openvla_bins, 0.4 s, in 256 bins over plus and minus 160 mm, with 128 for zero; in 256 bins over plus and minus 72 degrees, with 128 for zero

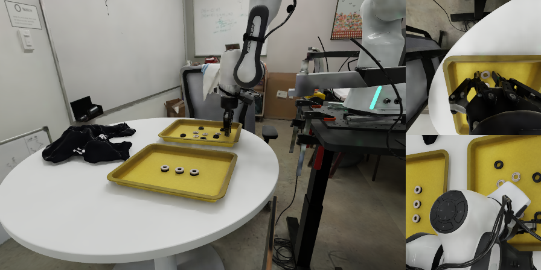R 111 -11 950, 0 93 36, -26 35 -90, 39. Camera 342, -1 -93 -36

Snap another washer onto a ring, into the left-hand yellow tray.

128 128 127 128 128 127 1
